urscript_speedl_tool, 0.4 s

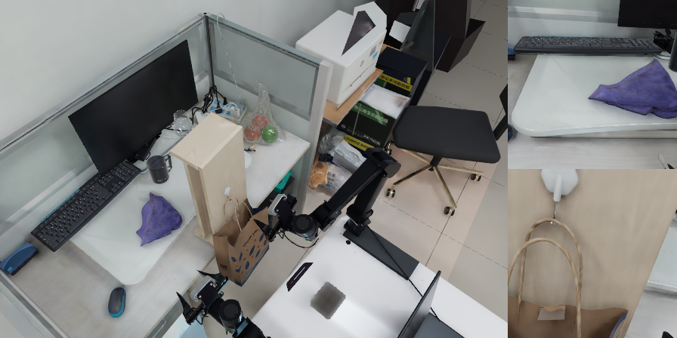R 46 1089 666, -81 20 54, 54 -9 84, 87. L -180 1134 427, -77 6 64, 64 -3 77, 88. Camera 1330, 1 79 61, 100 -1 0

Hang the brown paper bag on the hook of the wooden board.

speedl(in_tool([-0.001, 0.001, 0.000, 0.00, 0.00, 0.00]), a=5) # right
rq_move(0) # right
speedl(in_tool([0.000, 0.000, 0.000, 0.00, 0.00, 0.00]), a=5) # left
rq_move(0) # left
